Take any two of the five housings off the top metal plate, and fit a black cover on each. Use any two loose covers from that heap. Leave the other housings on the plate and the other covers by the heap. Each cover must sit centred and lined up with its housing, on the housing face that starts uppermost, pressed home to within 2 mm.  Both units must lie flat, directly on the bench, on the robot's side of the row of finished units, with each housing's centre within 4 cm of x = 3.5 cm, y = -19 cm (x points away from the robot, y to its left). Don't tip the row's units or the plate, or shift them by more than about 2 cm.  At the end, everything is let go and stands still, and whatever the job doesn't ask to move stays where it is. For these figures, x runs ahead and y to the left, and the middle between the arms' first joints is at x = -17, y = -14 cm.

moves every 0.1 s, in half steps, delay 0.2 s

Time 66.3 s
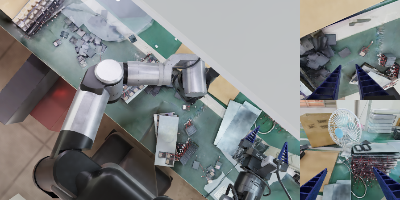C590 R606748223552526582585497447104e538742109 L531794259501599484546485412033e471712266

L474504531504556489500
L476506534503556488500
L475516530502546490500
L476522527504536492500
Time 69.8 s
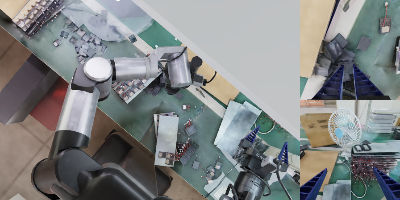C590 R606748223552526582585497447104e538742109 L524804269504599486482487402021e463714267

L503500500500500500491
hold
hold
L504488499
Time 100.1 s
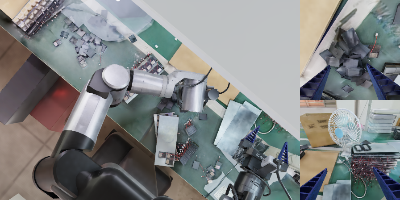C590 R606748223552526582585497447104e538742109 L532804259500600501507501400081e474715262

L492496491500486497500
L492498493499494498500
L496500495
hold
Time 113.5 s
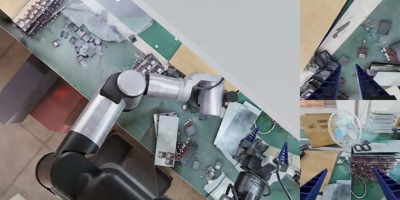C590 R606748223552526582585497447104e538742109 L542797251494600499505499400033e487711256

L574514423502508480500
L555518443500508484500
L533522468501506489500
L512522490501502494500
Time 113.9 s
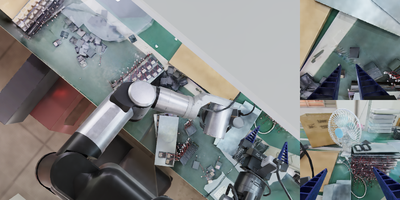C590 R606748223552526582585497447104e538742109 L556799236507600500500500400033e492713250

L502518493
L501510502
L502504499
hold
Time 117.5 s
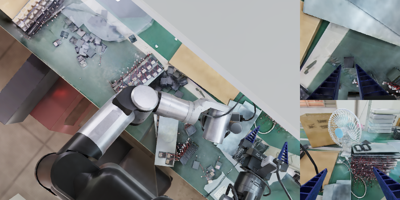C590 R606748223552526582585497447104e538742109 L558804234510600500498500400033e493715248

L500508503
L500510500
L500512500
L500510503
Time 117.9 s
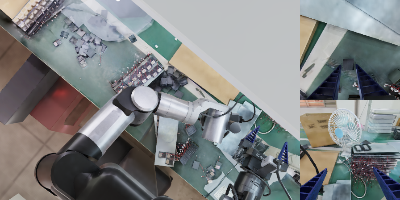C590 R606748223552526582585497447104e538742109 L558805234510599499496500400033e493716247

L500508503e507490502
L498506501e505488503
L500502510
L498502507
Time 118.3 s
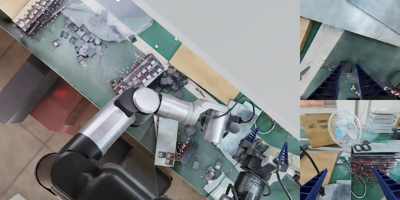C590 R606748223552526582585497447104e538742109 L559807233510599499495499400033e494715246

L499502506
L499502506503498500479
L498502507503498500479
L497502503500500500488
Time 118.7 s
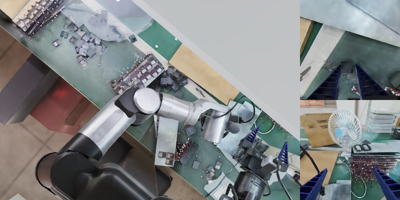C590 R606748223552526582585497447104e538742109 L559807234511599500496500400025e494715247

L497502503500500500491
L497502503501500502491
L497502503501500502491
L497502503
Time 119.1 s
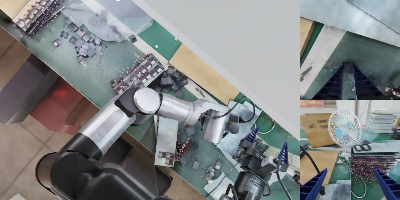C590 R606748223552526582585497447104e538742109 L559807234511599500496500400021e494715247

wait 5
L497490503
L497478503
L489454509
L478436515
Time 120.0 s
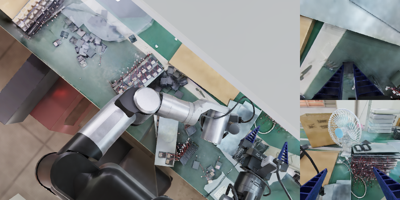C590 R606748223552526582585497447104e538742109 L558806234510600500496501400021e493714249

L460452527
L447476530
L435498531
L437508530
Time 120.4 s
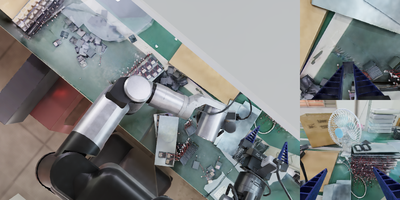C590 R606748223552526582585497447104e538742109 L550798240510599501496501400021e486711257

L448516524
L463518517
L482516507
L493514503
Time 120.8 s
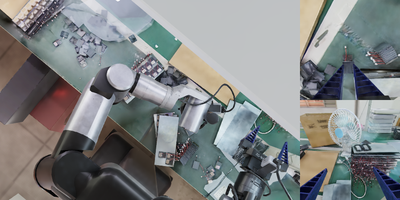C590 R606748223552526582585497447104e538742109 L539800245510599500496501400021e476712263

L500506503
hold
hold
hold
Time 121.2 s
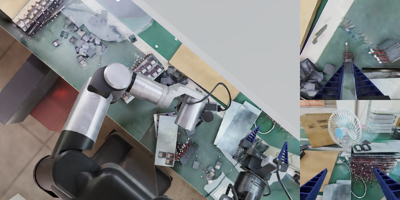C590 R606748223552526582585497447104e538742109 L538802245510600500496501400021e475713264

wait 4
L506502498498502501490
L509504498
L510504500
L510504500500502500490
L512504498
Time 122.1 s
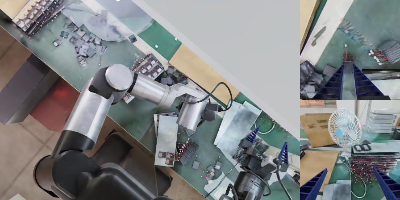C590 R606748223552526582585497447104e538742109 L539803245509600500495500400021e476713263

L509504498
L507506499
L507508499
L506506501
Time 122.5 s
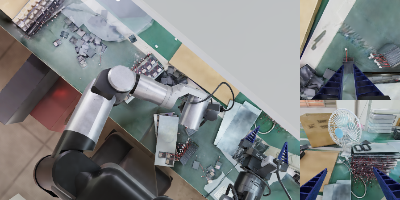C590 R606748223552526582585497447104e538742109 L541804245510600499494500400021e477713262

L503506500
L500508500
L500508500
L497508500
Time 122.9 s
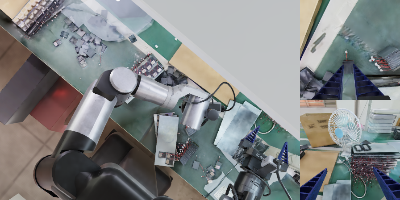C590 R606748223552526582585497447104e538742109 L542805245510600499494500400021e478714261

L497508500
L497506500
L497506500
L497506497
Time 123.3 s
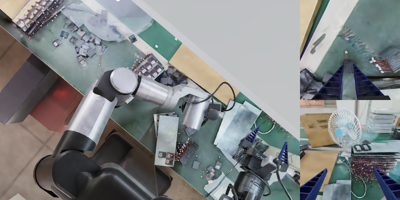C590 R606748223552526582585497447104e538742109 L542806245510600499494500400021e478714261

L497506497
L497506500
L497506500
L497506500
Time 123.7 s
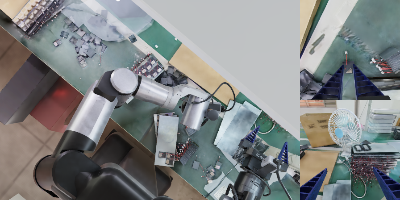C590 R606748223552526582585497447104e538742109 L542806245510600499494500400021e478714260

L497508500
L500500500
hold
L500498500
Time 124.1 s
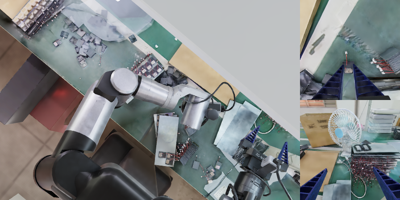C590 R606748223552526582585497447104e538742109 L542807245510600499494500400021e478714260

L500498500
L500494500
L497488500
L498490501
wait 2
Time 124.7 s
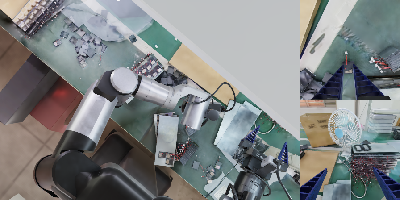C590 R606748223552526582585497447104e538742109 L542805245510600499494500400021e478714261

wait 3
L500488500
L500476500
L499454483
L495438465
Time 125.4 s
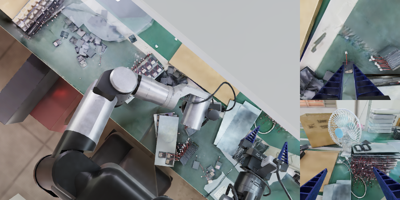C590 R606748223552526582585497447104e538742109 L542803245509600499494500400021e478713262

L492452439
L490474426500504497490
L485492414
L482500414
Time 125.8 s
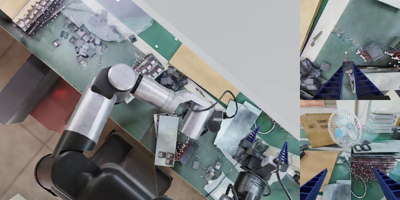C590 R606748223552526582585497447104e538742109 L540793235510599500495500400021e479711262

L480506414e513534469
L481508415e515536465
L486510432498504501490
L489512455
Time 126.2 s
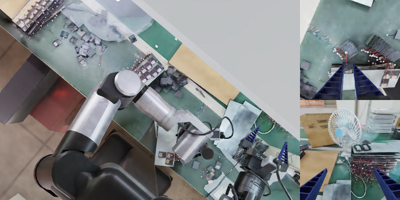C590 R606748223552526582585497447104e538742109 L537793218510599500494501400021e482715258

L491514479
L494516489
L497510497
L499506496
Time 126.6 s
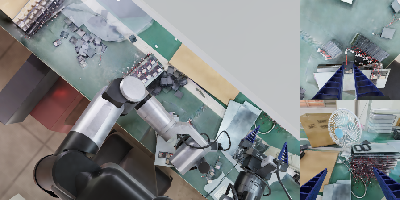C590 R606748223552526582585497447104e538742109 L536796212510599500492501400021e483718255

L499504496
L497502497
L497502497
L497502497
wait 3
L502506499
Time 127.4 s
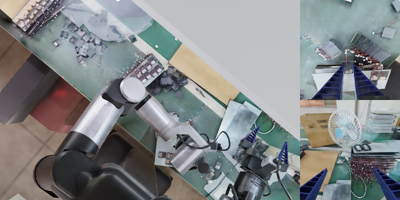C590 R606748223552526582585497447104e538742109 L536796212510600500492501400021e483718254

L502510499
L500512500
L500512500
L500512500
L500510500
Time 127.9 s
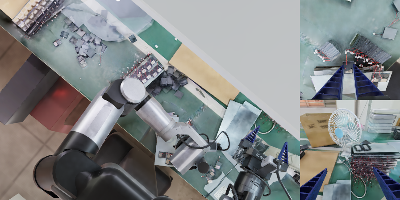C590 R606748223552526582585497447104e538742109 L536798212510599500492500400021e483719254

L500510500
L500512500
L499510498
L499510498
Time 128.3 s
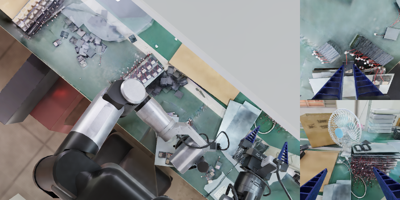C590 R606748223552526582585497447104e538742109 L536800212510599500492500400021e483720253

L500512500
L498512501
L500510500
L500512500
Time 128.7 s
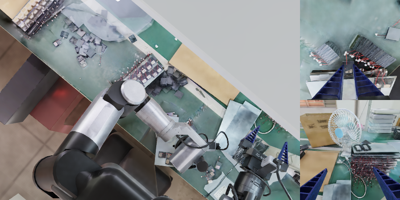C590 R606748223552526582585497447104e538742109 L536803212510599500492500400021e483721252

L500512500
L500512500
L500510500
L498510501
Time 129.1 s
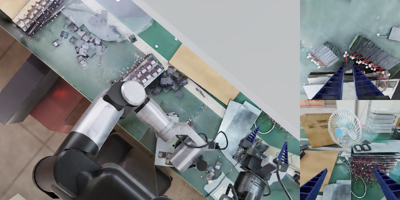C590 R606748223552526582585497447104e538742109 L536805211510599500492500400021e483721252

L500508500
L500506500
hold
hold
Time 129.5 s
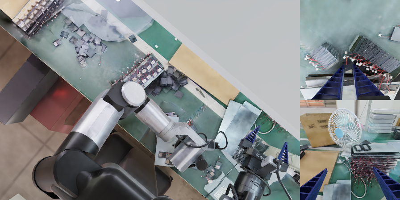C590 R606748223552526582585497447104e538742109 L536806211510599500492500400021e483722251

hold
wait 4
L500500500500500500514
L500500500500500500509
L500496500500500500505
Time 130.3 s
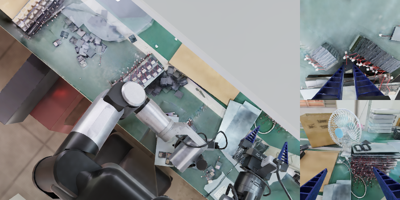C590 R606748223552526582585497447104e538742109 L536806212510600500492501400024e483722251

L500492500
L500482500
L503472503
L503458503
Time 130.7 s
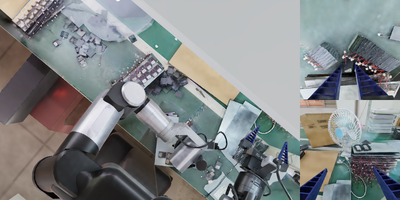C590 R606748223552526582585497447104e538742109 L535805211510600499491500400030e483721252

L501450502
L497448497499500498504
L492450493
L488464492
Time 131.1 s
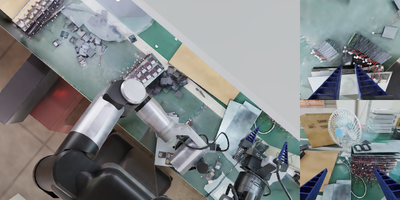C590 R606748223552526582585497447104e538742109 L535797210510600499492500400031e483719254

L487476493
L492488499
L500494503e505488506
L501496504e505490503
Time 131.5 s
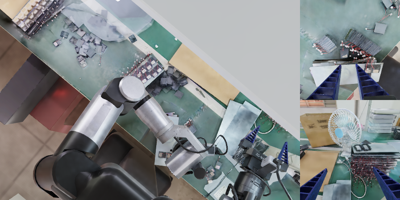C590 R606748223552526582585497447104e538742109 L532792209510599499491500400033e483717255

L501498504
hold
hold
hold
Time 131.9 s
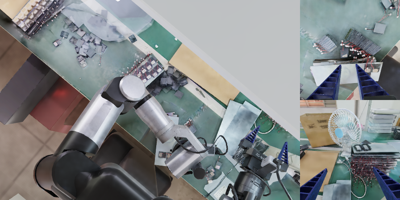C590 R606748223552526582585497447104e538742109 L533791209510599499491500400033e483716256

hold
hold
hold
hold
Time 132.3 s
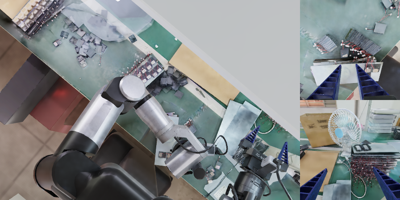C590 R606748223552526582585497447104e538742109 L532791209510599499492500400033e483716256

hold
hold
hold
hold
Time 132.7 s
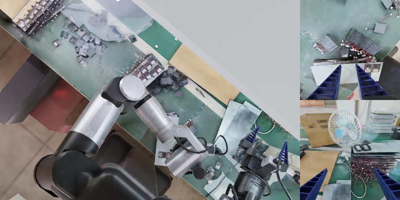C590 R606748223552526582585497447104e538742109 L532791209510599499492500400033e483716256

hold
hold
hold
hold
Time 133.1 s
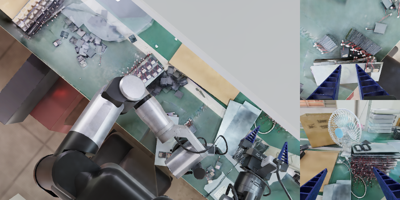C590 R606748223552526582585497447104e538742109 L532791209510599499492500400033e483716256

hold
hold
hold
hold
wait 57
done
